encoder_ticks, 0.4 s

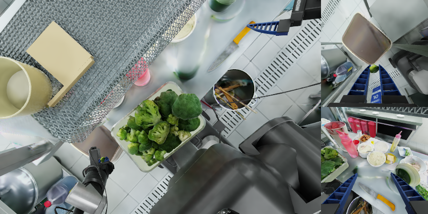R joints 44 -58 -68 -96 56 -83 27, 234 -509 289, 70 40 -59, 49 -87 0, 102. L joints -58 78 -99 -121 -144 -47 -137, 271 289 -52, 21 -1 -98, -58 -81 -12, 24. Camera 255 -118 752, -2 1 -100, -74 -67 1
2547,1393,1280,961,2683,1108,2358,102,1392,2939,920,668,414,1516,494,24

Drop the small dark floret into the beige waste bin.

2547,1393,1280,961,2683,1108,2358,102,1548,2857,1010,779,282,1533,441,17
